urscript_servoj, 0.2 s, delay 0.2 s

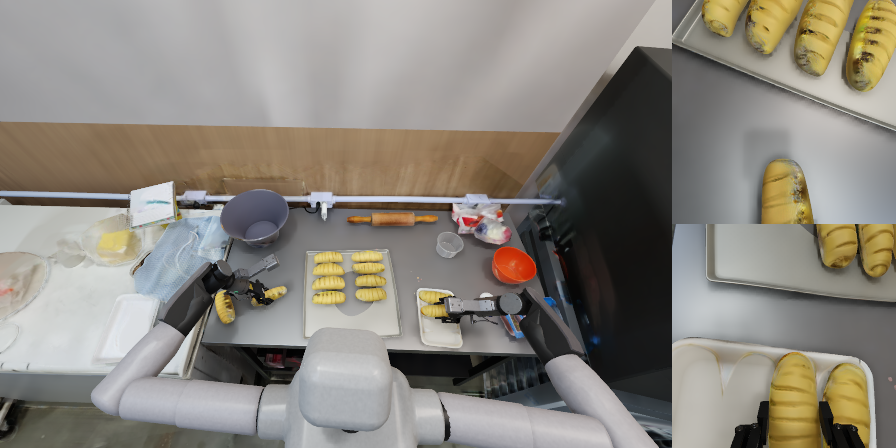R joints 34 106 -50 -108 41 -13 59, 329 -322 53, 22 57 -79, 97 -1 26, 40. L joints -107 86 112 -110 -41 42 -58, 379 297 29, 19 -38 -91, -88 -47 1, 45. Camera -60 29 1018, 62 2 -78, 3 -100 0
servoj([0.5951, 1.8554, -0.8641, -1.8820, 0.7153, -0.2326, 1.0336]) # right
rq_move(110) # right
servoj([-1.8714, 1.5069, 1.9472, -1.9232, -0.7071, 0.7353, -1.0143]) # left
rq_move(93) # left

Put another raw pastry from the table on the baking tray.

servoj([0.6282, 1.7834, -0.7126, -2.0825, 0.7289, 0.0476, 1.0154]) # right
rq_move(130) # right
servoj([-1.9301, 1.4204, 1.8812, -2.0509, -0.7677, 0.8458, -1.0261]) # left
rq_move(113) # left
